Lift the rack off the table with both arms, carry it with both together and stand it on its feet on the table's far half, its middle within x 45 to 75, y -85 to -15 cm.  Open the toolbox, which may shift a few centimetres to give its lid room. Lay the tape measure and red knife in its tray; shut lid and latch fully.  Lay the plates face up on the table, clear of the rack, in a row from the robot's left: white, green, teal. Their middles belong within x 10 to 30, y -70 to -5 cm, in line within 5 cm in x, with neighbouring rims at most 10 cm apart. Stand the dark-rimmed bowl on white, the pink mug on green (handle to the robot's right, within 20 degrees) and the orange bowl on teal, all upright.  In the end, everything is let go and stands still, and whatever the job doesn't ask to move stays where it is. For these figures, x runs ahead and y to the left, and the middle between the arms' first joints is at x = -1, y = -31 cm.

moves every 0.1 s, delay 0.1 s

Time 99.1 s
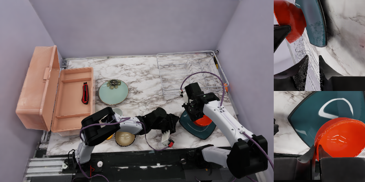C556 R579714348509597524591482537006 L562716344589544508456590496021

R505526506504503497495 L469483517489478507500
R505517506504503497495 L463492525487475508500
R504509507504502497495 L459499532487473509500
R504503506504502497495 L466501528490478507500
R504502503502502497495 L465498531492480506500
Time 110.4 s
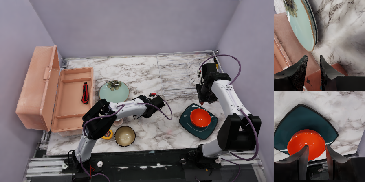C556 R597703367520595523597478505034 L485719376457558570534582453026

L488514507507498508500
L491510508506499507500
L492507509506499506500
L491507509504499505500
L489508510503500505500
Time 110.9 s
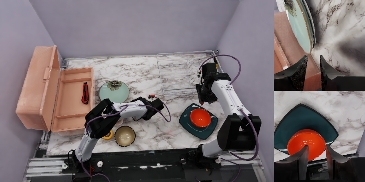C556 R597703367520595523597478505034 L484723377456554572532584457026

L488508510502500506500
L488506508502500506500
L491503506502500506500
L492503504502500506500
L492502504502500507500
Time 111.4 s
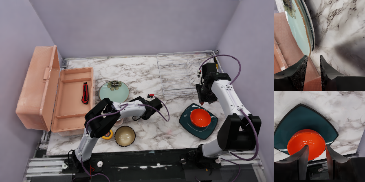C556 R597703367520595523597478505034 L483724379456554572533584458026

L492502504502500507500
L492502503501500506500
L494502502500500504500
L496500501
hold
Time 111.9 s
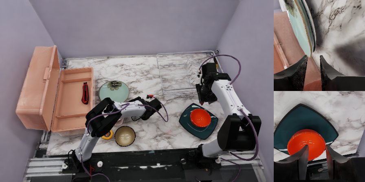C556 R597703367520595523597478505034 L481724380453550572528587459026

hold
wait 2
L499500501
L498501503500499500500
L497501504500498500500
L497501505
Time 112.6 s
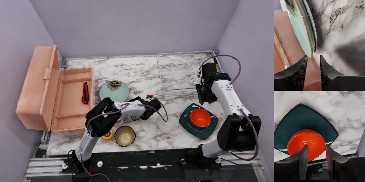C556 R597703367520595523597478505034 L480725380452550572528587459026

L497501506500497500500
L498500507
L499499507
L500498508501498498500
L501497508502498498500
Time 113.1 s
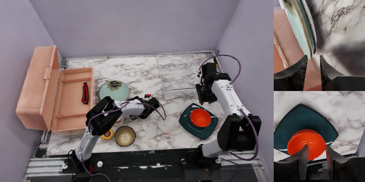C556 R597703367520595523597478505034 L477726381449550570528587459026

L502497509502498498500
L503497509502498498500
L503497509502498497500
L504496508502498497500
L504496507502498498500
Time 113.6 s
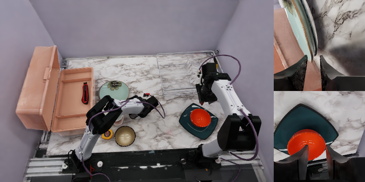C556 R597703367520595523597478505034 L475727383448550569529587459026

L505496507502499498500
L505496505
L503496504
L503496504
L504496504
L504496504
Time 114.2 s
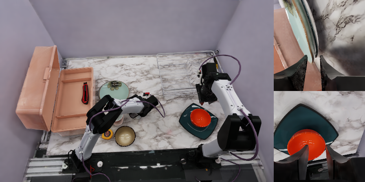C556 R597703367520595523597478505034 L476727384448550569529587460026

L504497503501500498492
L501499500500500499492
L499500499499500500494
hold
hold
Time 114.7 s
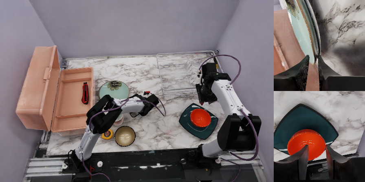C556 R597703367520595523597478505034 L477726385448549570531587461018

hold
L500501499499500500495
L500500499499500500495
hold
hold
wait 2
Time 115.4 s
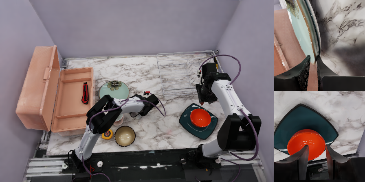C556 R597703367520595523597478505034 L476726385448549569530587461014

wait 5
L500501500500500499494
L500501500500500499494
hold
hold
hold
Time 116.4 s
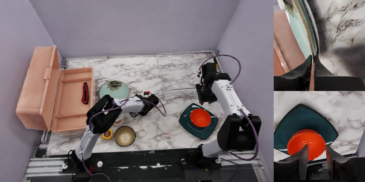C556 R597703367520595523597478505034 L477726384448551569531586459007

hold
L499499501502500501493
L499499501502500501493
L498498500
L498498500
L498498500
L498499500
L498498500
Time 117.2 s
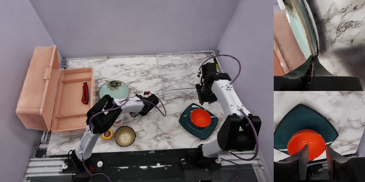C556 R597703367520595523597478505034 L477727385449551569531586460004

L498498500
L499498499
L499498499
L499498499
L499498499
L499498499
L499498499
L499498500
L498498500
L498498500
hold
L499489500
L499480500
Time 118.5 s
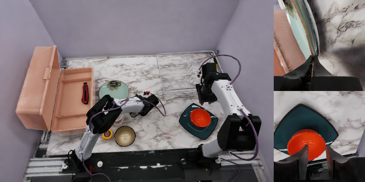C556 R597703367520595523597478505034 L477727384448550569531587461004

L500465500
L502450501
L508432503503506497496
L512418504504511495496
L518416499505518495496
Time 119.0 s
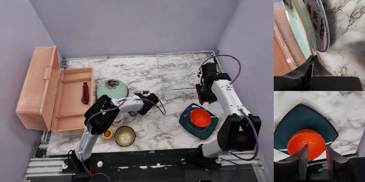C556 R597703367520595523597478505034 L475716383448550569528587459004

L525421494504524497496
L534440485502527499496
L539457479501528501496
L537472482501524500496
L537480479501524499496
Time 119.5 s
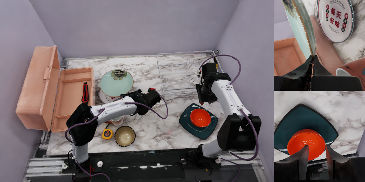C556 R597703367520595523597478505034 L484695377468548582516588455004

L537481476501525497496
L534482479501522495496
L536481474502523492496
L538482471502524491496
L532485475501521492496
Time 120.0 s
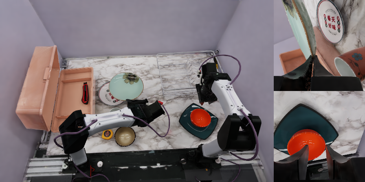C556 R597703367520595523597478505034 L493693366486547587501588452004

L535486472501522491496
L537487470501522491496
L537488467501522491496
L541490464500521491496
L543491464500520490496
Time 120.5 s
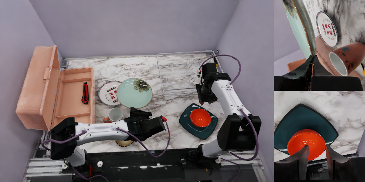C556 R597703367520595523597478505034 L501693353506547588488588454004

L542493462499518490496
L536493469499515490496
L535498470499513490496
L536505471499512490496
L539512467499512491496
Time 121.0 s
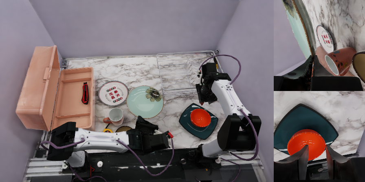C556 R597703367520595523597478505034 L511694341521547586481588457004

L536511472499510491496
L534520476499509491496
L530525481499508491496
L530528482499508491496
L530533483500509491496
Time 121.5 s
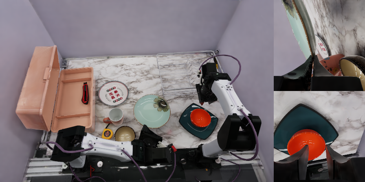C556 R597703367520595523597478505034 L517704332529547583476588458004

L530534485500509490496
L527522489500508489496
L526521492499506489496
L526518494499506489496
L525516494499505489496
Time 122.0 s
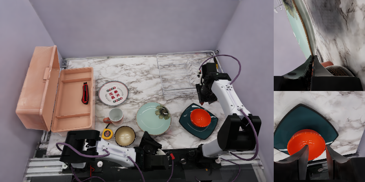C556 R597703367520595523597478505034 L519717330533546582475588460004

L522517494499505491496
L522514494499505491496
L522510494499504491496
L521506494499504491496
L521504494499504492496
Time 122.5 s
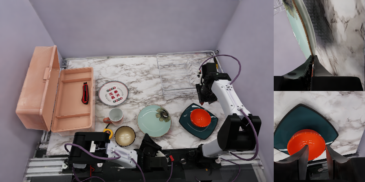C556 R597703367520595523597478505034 L520725330534546582475588460004

L520503495499504492496
L519504495499504492496
L518505495499504493496
L517505495499504493496
L518505495499504493496
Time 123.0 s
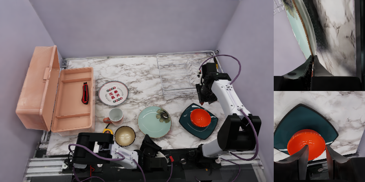C556 R597703367520595523597478505034 L520728329534546582476589460004

L518502495499504493496
L518499495499504493496
L517498495499504494496
L517498495499504494496
L517498495499504494496
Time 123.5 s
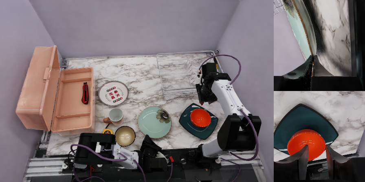C556 R597703367520595523597478505034 L521729329535545582477589460004

L517498495499504494496
L515497495499504494496
L513497495498503495496
L511497496498502495496
L508499497498501497496
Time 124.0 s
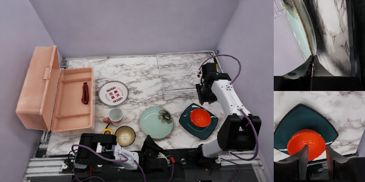C556 R597703367520595523597478505034 L523729329538544581478590462004

L506499498498501497496
L505499499
L504498499
L503498500
L502498500
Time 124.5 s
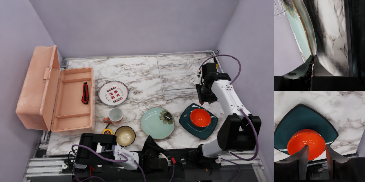C556 R597703367520595523597478505034 L525729328540545580480590460004

L502498500
L501498500
L501498500
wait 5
L499499501500500500518
L499499501500500500518
L499500500500500501516
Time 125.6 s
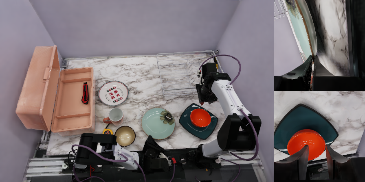C556 R597703367520595523597478505034 L525728328540543581482590461020

L498503500
L497504499
L497504499
L497504499
L492503489499504503500
L488501479499508503500
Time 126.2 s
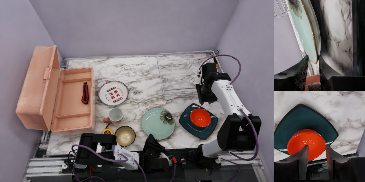C556 R597703367520595523597478505034 L525727328540543581482590461021

L486492474499507503500
L484485476499504503500
L486480485498497501500
L485478492498492500500
L487478496498487496500
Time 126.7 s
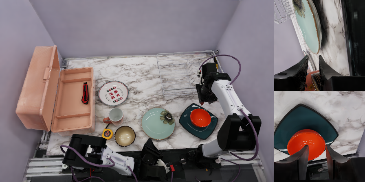C556 R597703367520595523597478505034 L523720320544544578480590461021

L486480499497485494500
L484486502496482492500
L483490504495481490500
L484492507495479488500
L483493509494478487500
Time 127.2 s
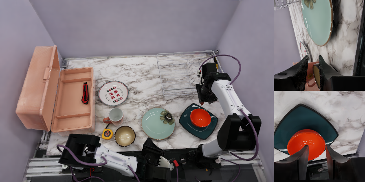C556 R597703367520595523597478505034 L521712319536544582498588453021

L482494514494476486505
L480495518494475486505
L476495524494474486505
L475495527494474486500
L474494529493474486500
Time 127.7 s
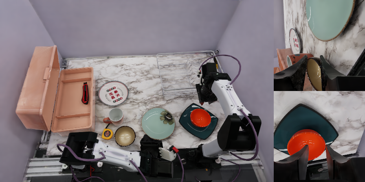C556 R597703367520595523597478505034 L516709325521546586527582450027

L475492530493474485500
L475492531493474485500
L475494530492475485500
L475497528492475486500
L475498526492475486500
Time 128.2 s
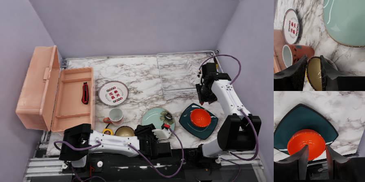C556 R597703367520595523597478505034 L507704339502549587556571458027

L477499523492475487505
L478500521493475487505
L478500519493474487500
L478501517493474487500
L477503515493474488500
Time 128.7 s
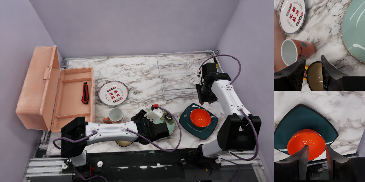C556 R597703367520595523597478505034 L499701349486554583579556476031

L476505514494473489500
L476506513494473490500
L476506513494473490500
L475507512493473490500
L474508511492473491500
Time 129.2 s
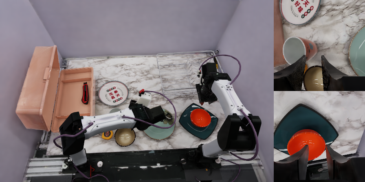C556 R597703367520595523597478505034 L491698356473560576591541499031

L474508510492473490505
L475508510492473490505
L477510508492474490505
L479510506492474490500
L486512501493481494500
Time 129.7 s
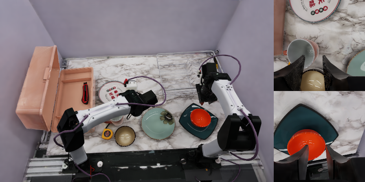C556 R597703367520595523597478505034 L481695362462569562592524530036

L487513500492481493500
L488515499492480493500
L490514499493483494500
L489514500493481493500
L491515498492480493500
